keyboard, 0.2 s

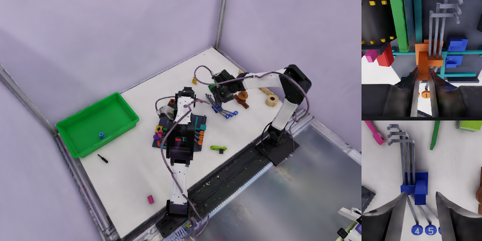R 218 998 790, -22 87 45, 90 0 44, 48. L 11 970 596, -25 97 5, 19 0 98, 16. Camera 1055, 0 83 55, 100 0 0

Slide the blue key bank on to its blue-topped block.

R> f1 L> x16
